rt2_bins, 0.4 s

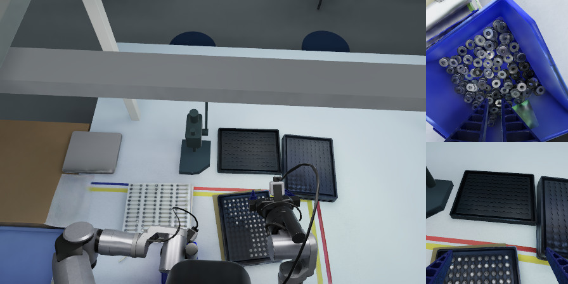R 443 -220 225, 80 11 -59, 14 -99 0, 103. L 202 85 59, -1 -1 -100, -46 -89 1, 17. Camera 80 -24 1280, 46 0 -89, 4 -100 2

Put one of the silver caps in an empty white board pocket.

0 128 128 128 128 128 128 0 132 131 126 123 139 76 214
